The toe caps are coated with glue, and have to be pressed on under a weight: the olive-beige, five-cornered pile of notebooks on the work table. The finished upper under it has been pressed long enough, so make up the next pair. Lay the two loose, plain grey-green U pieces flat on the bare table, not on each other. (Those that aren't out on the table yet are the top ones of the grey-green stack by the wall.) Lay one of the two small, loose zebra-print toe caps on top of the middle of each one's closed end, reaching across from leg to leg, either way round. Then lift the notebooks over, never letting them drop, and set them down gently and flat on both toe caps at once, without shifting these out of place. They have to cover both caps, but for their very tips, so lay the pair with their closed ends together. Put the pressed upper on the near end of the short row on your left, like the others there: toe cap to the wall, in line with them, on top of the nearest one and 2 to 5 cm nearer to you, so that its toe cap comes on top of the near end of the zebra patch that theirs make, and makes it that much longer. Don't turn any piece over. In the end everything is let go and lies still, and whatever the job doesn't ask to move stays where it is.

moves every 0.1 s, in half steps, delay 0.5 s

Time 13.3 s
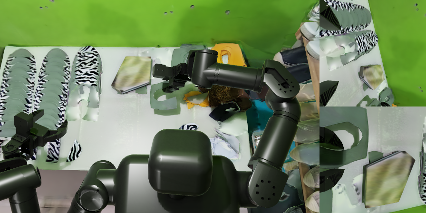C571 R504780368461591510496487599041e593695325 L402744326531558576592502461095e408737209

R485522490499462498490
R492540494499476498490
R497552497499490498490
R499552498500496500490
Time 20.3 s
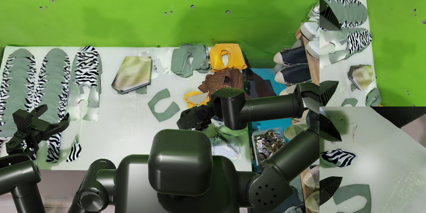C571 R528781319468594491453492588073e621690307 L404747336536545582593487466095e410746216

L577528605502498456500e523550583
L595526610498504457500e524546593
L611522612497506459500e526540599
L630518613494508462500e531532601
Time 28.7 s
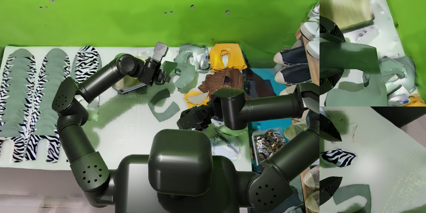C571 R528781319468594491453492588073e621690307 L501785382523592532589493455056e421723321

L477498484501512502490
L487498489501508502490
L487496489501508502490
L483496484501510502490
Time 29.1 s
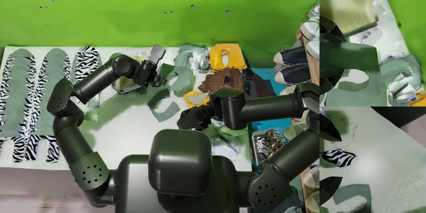C571 R528781319468594491453492588073e621690307 L497785378525592530585494448056e417722319

L477496484501510502490
L478498481500512500490
L478498481501512502490
L478498481501512502490
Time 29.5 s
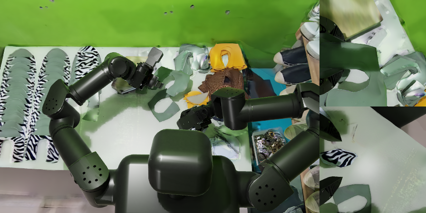C571 R528781319468594491453492588073e621690307 L494785375525593528581495442056e414721317

L488498487500508500490e483482492
L484500488501508502490e481480493
L479500485501510504490
L476500482501512502490
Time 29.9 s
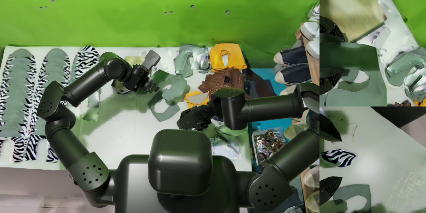C571 R528781319468594491453492588073e621690307 L489785372526593526576496436056e410720315

L478498481501512502490
L478498481501512502490
L479498479501512502490e477478486
L485498485501508502490e480476489
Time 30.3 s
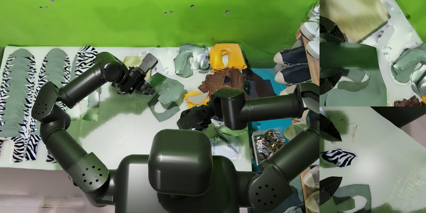C571 R528781319468594491453492588073e621690307 L486785368527593524572497431056e407718313

L484498488502508501490
L481500485502510501490
L478500481501512502490
L479500479501512502490
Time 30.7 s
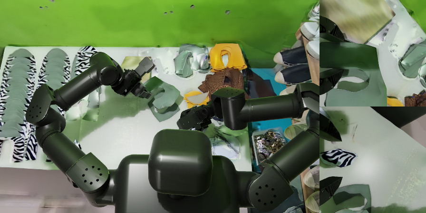C571 R528781319468594491453492588073e621690307 L481785364528594521566497425056e403716311

L478498481501512502490e479476483
L478500479501512502490e478474481
L485498490502508501490
L485500485501508502490
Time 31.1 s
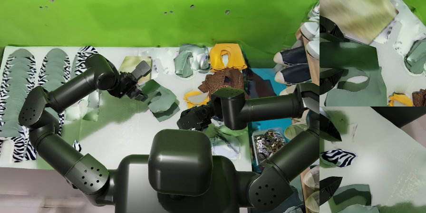C571 R528781319468594491453492588073e621690307 L477785361529594520560499420056e399713308

L482500482501510502490
L478500481501512502490
L478500479501512502490
L478498479501512502490
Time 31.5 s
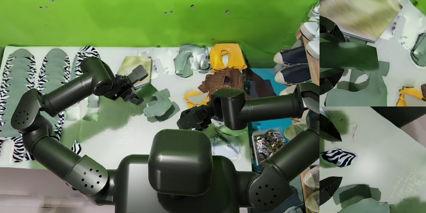C571 R528781319468594491453492588073e621690307 L473785358529594519554500416056e396710304

L479498479501512502490e481478476
L488498487502508501490e487482485
L484500488502508501490
L481504485501510502490
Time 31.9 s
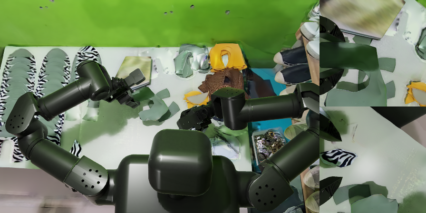C571 R528781319468594491453492588073e621690307 L469785354529594516547501412056e392708300

L478504479501512502490
L479504479501512502490
L479504479501512502490
L479504479501512502490
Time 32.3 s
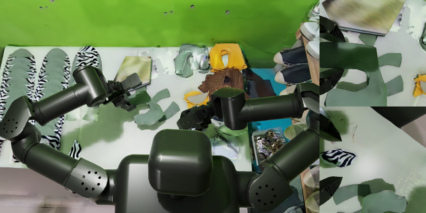C571 R528781319468594491453492588073e621690307 L466785351530594515541502409056e389706296

L485502485501508502490
L493512491
L497522497
L494526493500502500490
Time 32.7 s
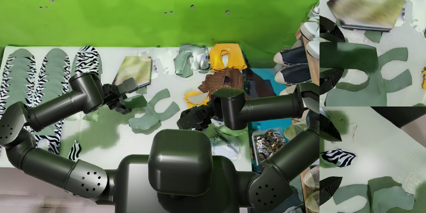C571 R528781319468594491453492588073e621690307 L461786347529595513533503406056e386705291

L494524493
L496522495500502500490
L496522495
L495520495
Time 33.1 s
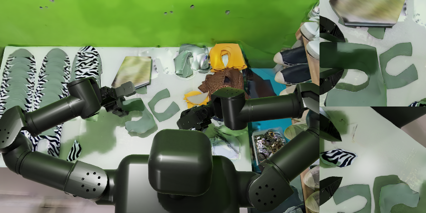C571 R528781319468594491453492588073e621690307 L459788345529595513529504404055e385705288

L495516497498502501490
L498514499
L498514499
L499512496
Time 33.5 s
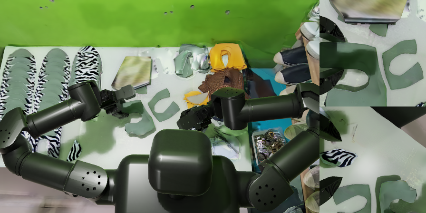C571 R528781319468594491453492588073e621690307 L459792344529595513528504404055e384706287

L499508498
L500508500
L498510501
L500510500
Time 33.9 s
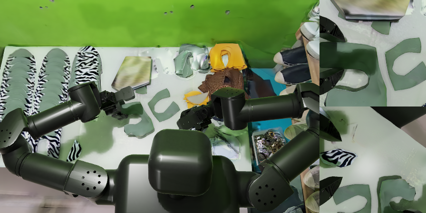C571 R528781319468594491453492588073e621690307 L458795344529595512527504404055e384707287

L500508500
L500508500
L500510500
L500510500
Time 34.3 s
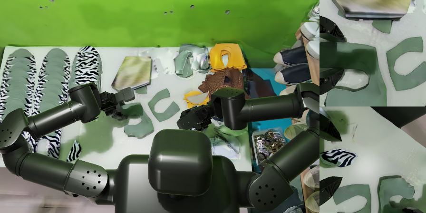C571 R528781319468594491453492588073e621690307 L458797344529595512527504404055e384707287

L500508500
L500508500
L502508499
L502508499
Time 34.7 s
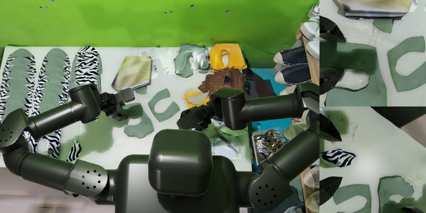C571 R528781319468594491453492588073e621690307 L457798343529595512527504404055e384708287

L500508500
L500506500
hold
hold
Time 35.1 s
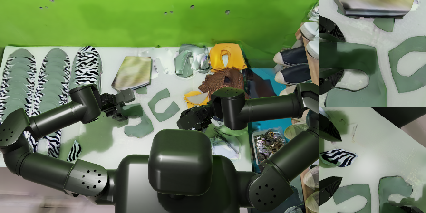C571 R528781319468594491453492588073e621690307 L457800343529595512527504404055e385708287

hold
L501502502500502500514
L501502502500502500512
L500500500500500500510
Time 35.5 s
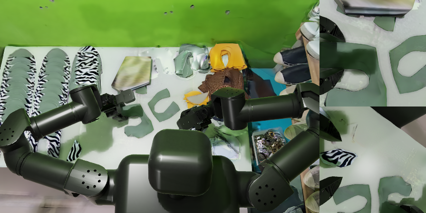C571 R528781319468594491453492588073e621690307 L457801343529595512527504404055e385709287

hold
hold
hold
hold
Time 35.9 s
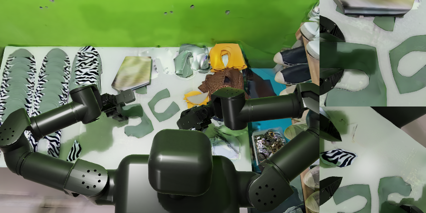C571 R528781319468594491453492588073e621690307 L457801344529595512526504404063e385709287

L500488500
L500476500
L501472502
L501472502
L501470502
L499468504
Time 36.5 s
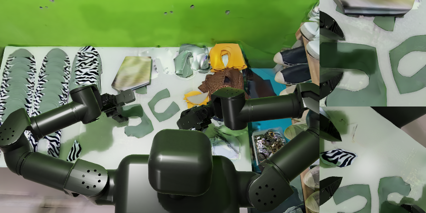C571 R528781319468594491453492588073e621690307 L458800343529595511526503404066e385708287

L499472502
L501486502
L501494502
hold
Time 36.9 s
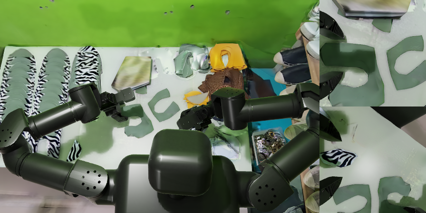C571 R528781319468594491453492588073e621690307 L458795343529595511526503404066e384707287

hold
hold
hold
L491500498500496500500e496498493
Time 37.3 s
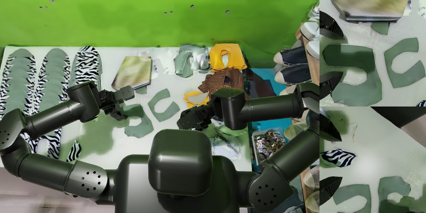C571 R528781319468594491453492588073e621690307 L458792343529595512526504404066e384706286

L465502495501488502500e489496474
L430504487499476504500e481492449
L401504474498466507500e475488426
L383504460498456507500e476486407
L375504446496450507500e479486389
L372504428493446506500e487488379
L382504413495444505500e499494370
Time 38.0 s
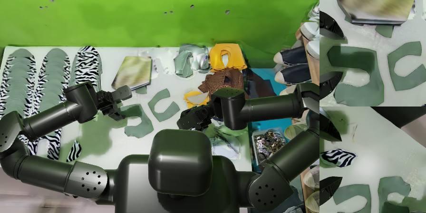C571 R528781319468594491453492588073e621690307 L451792342527595514535504406066e382705279

L395504401495446504500e510500366
L416506395492448502500e520504374
L436506398492452502500e528506386
L457506406494460500500e534508399
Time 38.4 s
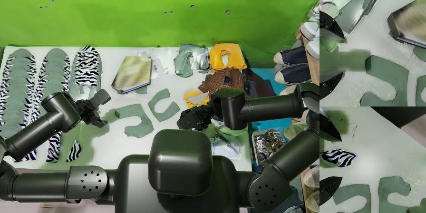C571 R528781319468594491453492588073e621690307 L426792332516597519565504424066e379702259

L473506420495466497500e534510416
L487504439497474497500e530508437
L494502464498486499500e519506464
L500502485e507502488
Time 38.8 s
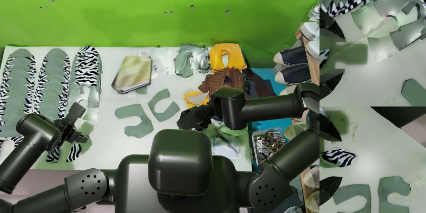C571 R528781319468594491453492588073e621690307 L407793311507598518588503453066e381702235

hold
hold
hold
hold
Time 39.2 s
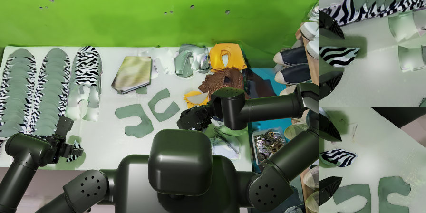C571 R528781319468594491453492588073e621690307 L403794298505599517595500470066e386704221

L502508499
L502514501
L501516502
L501516502e494484510
L501514502e494480510
L499512498
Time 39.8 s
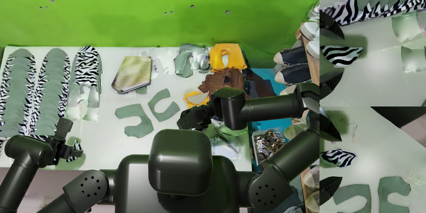C571 R528781319468594491453492588073e621690307 L404795298505598517596500470066e387704221

L499510502
L501510502
L500510500
L500510500
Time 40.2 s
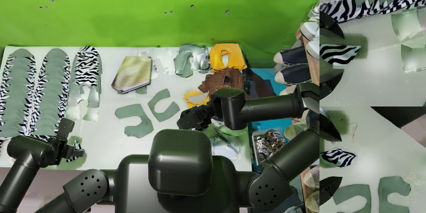C571 R528781319468594491453492588073e621690307 L405798299505598517595500470066e386703222

L499508502
L499506502
L498506501
L498508501
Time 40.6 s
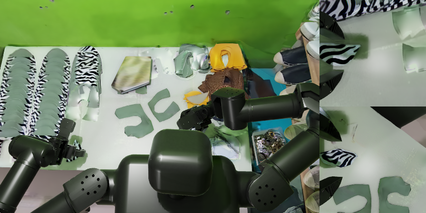C571 R528781319468594491453492588073e621690307 L405799299505598517595500470066e385702223

L498508501
L498508501
L498508501
L498508501
